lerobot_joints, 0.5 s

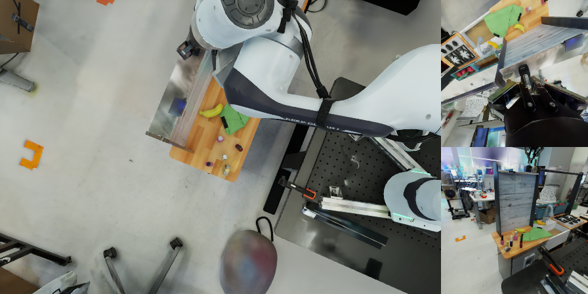R joints -14 24 11 -90 -11 134 24, 759 -75 535, 35 -8 -93, 36 93 5, 15. Camera 584 162 1259, 2 -5 -100, -91 -42 0
{"j1.pos": -14.4, "j2.pos": 23.7, "j3.pos": 11.2, "j4.pos": -90.0, "j5.pos": -10.7, "j6.pos": 133.9, "j7.pos": 23.8, "grip.pos": 18}

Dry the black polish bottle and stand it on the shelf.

{"j1.pos": -14.4, "j2.pos": 23.5, "j3.pos": 11.1, "j4.pos": -90.9, "j5.pos": -11.9, "j6.pos": 134.3, "j7.pos": 22.6, "grip.pos": 0}
